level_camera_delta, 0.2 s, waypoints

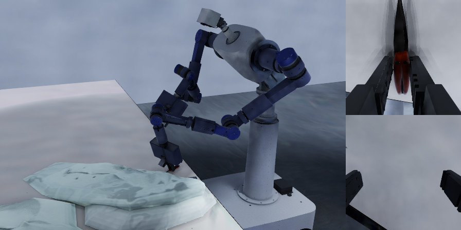R -65 678 1764, -55 77 -34, -79 -33 52, 70. L -6 822 1525, 23 94 25, -73 -1 69, 14. Camera 837, 0 34 94, 100 0 0

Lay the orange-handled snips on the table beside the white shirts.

R500500500500500500501 L500500500500500500486
